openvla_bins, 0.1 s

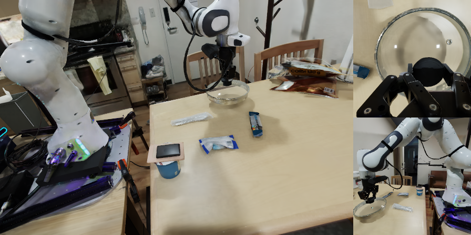R 239 -175 848, 16 80 58, -13 -57 81, 55. Camera 475, -17 -82 -54

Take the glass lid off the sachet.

129 131 130 128 127 128 43
